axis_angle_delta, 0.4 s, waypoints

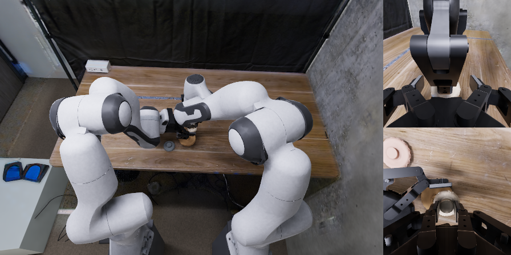R 504 1 115, 0 1 -100, 21 -98 -1, 25. L 502 1 100, 20 -91 -38, -98 -22 1, 79. Camera -157 15 1114, 54 -1 -84, 2 -100 2

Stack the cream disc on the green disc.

right position: -0.3 -0.3 0.6; rotation: -0.73 -0.69 0.00 0.3; gripper: 0.0
left position: 0.0 0.2 0.1; rotation: -0.58 -0.69 0.43 0.3; gripper: 7.9
